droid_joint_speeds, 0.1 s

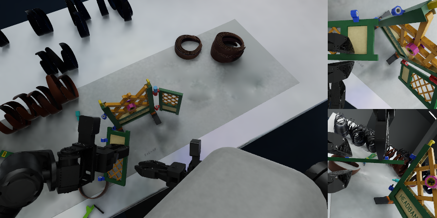R joints 32 -23 28 -128 -56 17 -2, 273 64 144, 62 73 -29, 24 -53 -82, 26. L joints -53 61 -60 -124 114 57 33, 350 85 178, 20 -49 -85, -64 -72 26, 14. Camera 165 21 872, 34 -17 -93, -44 -90 0

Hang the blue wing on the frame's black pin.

[0.03, 0.04, 0.04, 0.03, 0.05, -0.06, 0.01, 0.71, 0.00, -0.02, 0.00, 0.00, -0.01, -0.02, 0.01, 1.00]
